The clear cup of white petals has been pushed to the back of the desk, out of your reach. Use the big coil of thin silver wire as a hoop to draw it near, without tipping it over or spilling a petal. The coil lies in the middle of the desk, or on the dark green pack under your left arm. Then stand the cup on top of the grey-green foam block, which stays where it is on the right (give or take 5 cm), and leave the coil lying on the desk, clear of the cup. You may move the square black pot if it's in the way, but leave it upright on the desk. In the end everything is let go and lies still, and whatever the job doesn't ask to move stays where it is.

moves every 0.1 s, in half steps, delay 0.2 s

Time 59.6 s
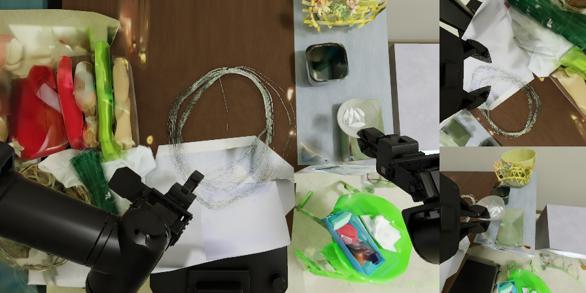C584 R590679277493589545513545412003e625593173 L483691242512597520555477580068e415579242

R529512486499504498498e500498483
R527512486
R523510488498504501498
R519510489
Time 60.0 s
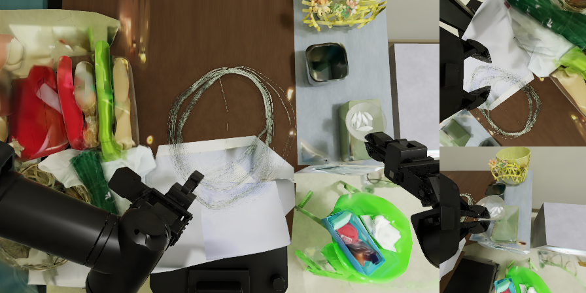C584 R596681275494589545511545411003e626591170 L483691242512597520555477580068e415579242

R516512491
R516512491
R517514490
R516512491499502498498
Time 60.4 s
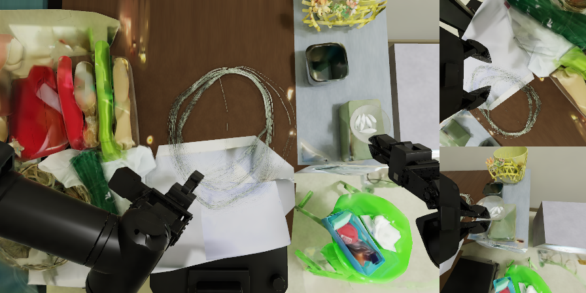C584 R599683274494589545509545411003e626590168 L483691242512597520555477580068e415579242

R513512491
R513510493
R513510493
R513508493500502500498
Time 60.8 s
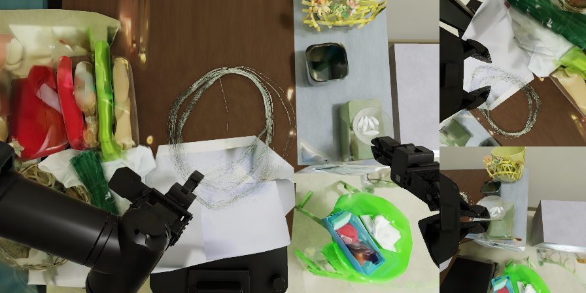C584 R602684273495589545509545411003e627590168 L483691242512597520555477580068e415579242

R510508493
R507512493
R504514495
R501516494
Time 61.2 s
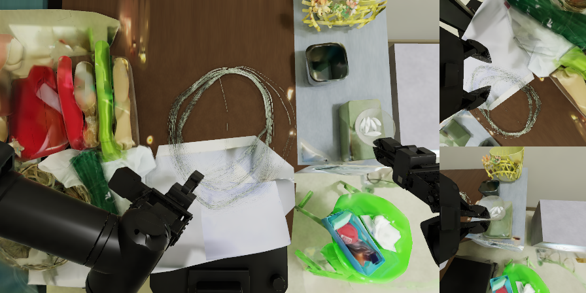C584 R603685272495589545508545411003e627590167 L483691242512597520555477580068e415579242

R500512497
R502512499
R502514499
R500514497
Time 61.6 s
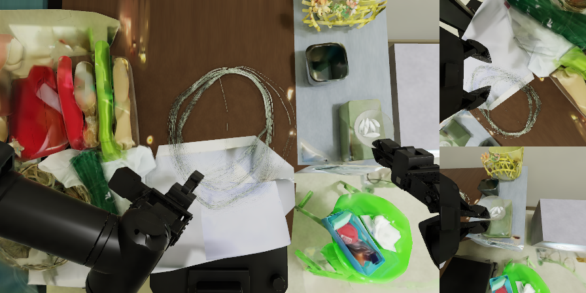C584 R604687272495589545508545411003e626590167 L483691242512597520555477580068e415579242

R500510497
R500506497
R501506494
R501506494
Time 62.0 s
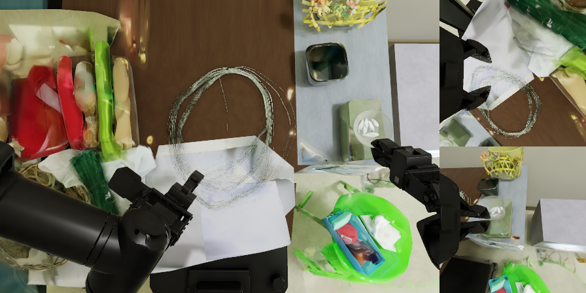C584 R604688272495589545508545411003e626591168 L483691242512597520555477580068e415579242

R501506494
R501506494
R499504496
R500504497
R500504497
R500502497
R500502497497502500532
R500502497498502501532
R498498504501500502526
R502494506502500499510
R501496502
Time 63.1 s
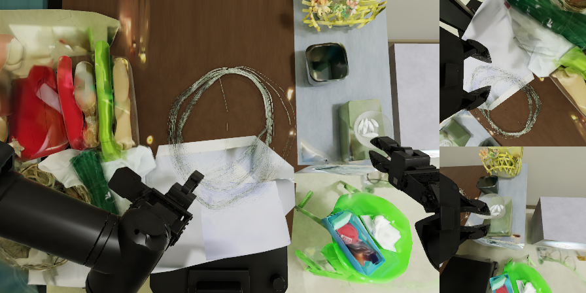C584 R603690271495590544507544411027e626592167 L483691242512597520555477580068e415579242

R498496501
R498498501
hold
R501486494
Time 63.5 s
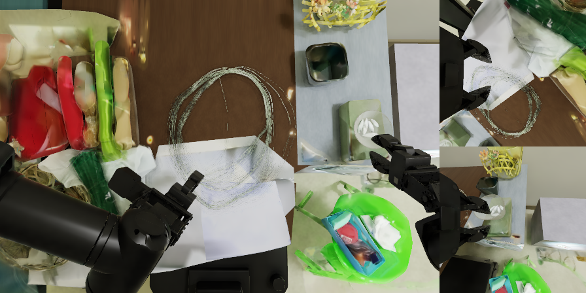C584 R604689272496589544507545411033e626591167 L483691242512597520555477580068e415579242

R501472487
R503454476
R502446469
R504444468
R504446468
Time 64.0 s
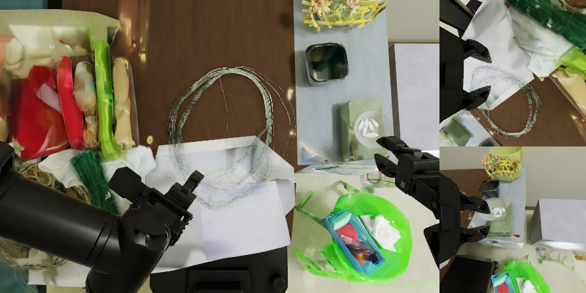C584 R604682269496589545507545411033e628586164 L483691242512597520555477580068e415579242

R504458475
R502470482e488504462
R501484492e491506477
R500494497
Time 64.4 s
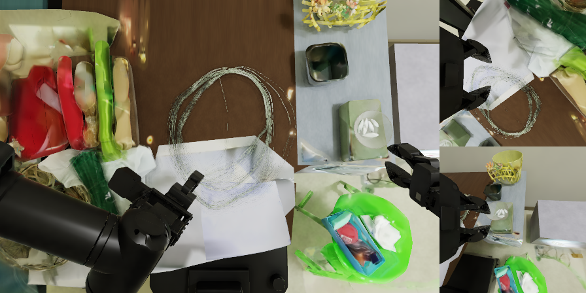C584 R604673264496590544508544411033e628582157 L483691242512597520555477580068e415579242

hold
hold
hold
hold
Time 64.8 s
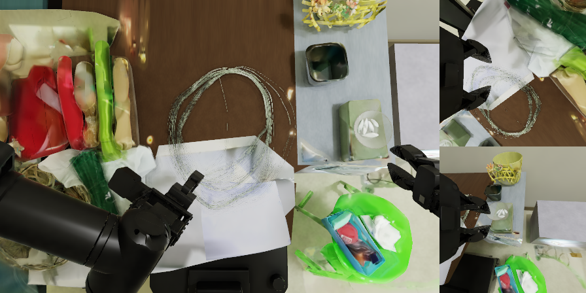C584 R605671263496589545508545411033e627583155 L483691242512597520555477580068e415579242

hold
hold
hold
hold
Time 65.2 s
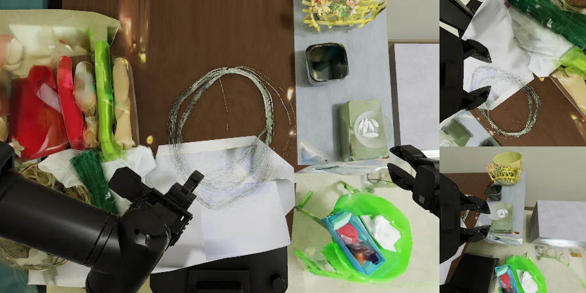C584 R605671263496589544508545411033e627583155 L483691242512597520555477580068e415579242

hold
hold
hold
hold
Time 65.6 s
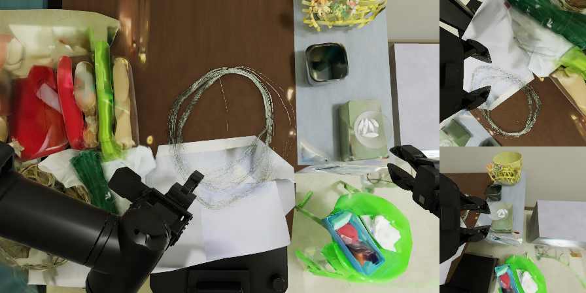C584 R605671263496589544508545411033e627583155 L483691242512597520555477580068e415579242

hold
hold
hold
hold
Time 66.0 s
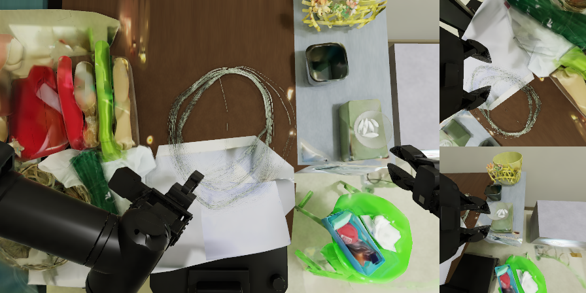C584 R605671263496589544508545411033e627583155 L483691242512597520555477580068e415579242

done
